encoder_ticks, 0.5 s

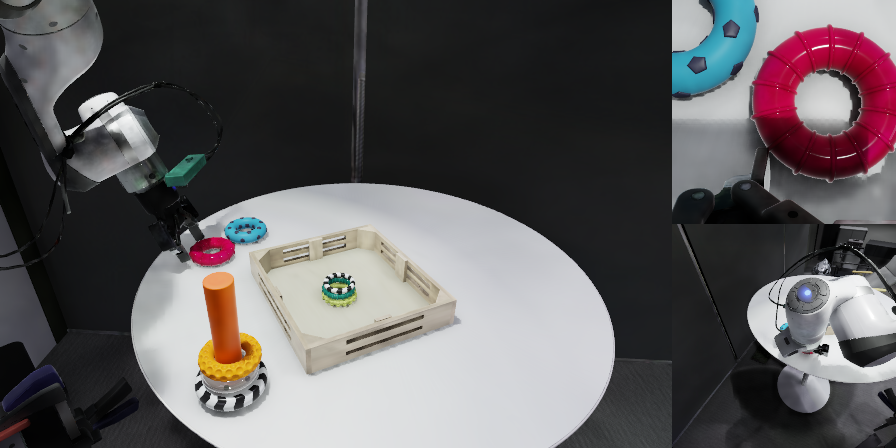R joints 18 42 19 -108 -56 135 -55, 538 303 19, 27 -33 -91, -73 -68 3, 88. Camera 187 -491 533, 61 63 -48, 72 -70 1
2253,2522,2270,822,1411,3585,1421,88

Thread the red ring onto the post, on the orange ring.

2255,2539,2254,831,1393,3616,1436,88
